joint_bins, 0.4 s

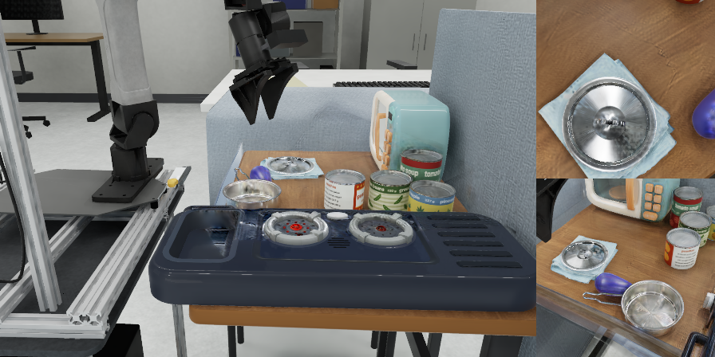R joints 41 88 64 -60 27 74, 230 148 106, 37 -28 -89, -56 -83 3, 59. Camera 307 -750 329, -6 93 -37, 100 7 0

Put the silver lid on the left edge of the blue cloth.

106 141 121 160 127 113 117
